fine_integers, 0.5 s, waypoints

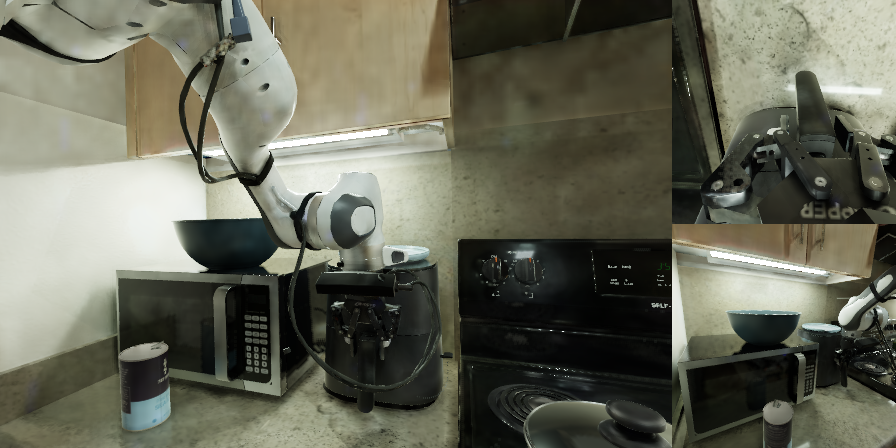R 618 -84 134, 11 -1 -99, -5 100 -2, 54. Camera 10 -272 391, 92 38 -1, 38 -92 -2
61795,-8364,13391,-824,30312,-193,5353

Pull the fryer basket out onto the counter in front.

61675,-8270,13137,-891,30030,-1,1352
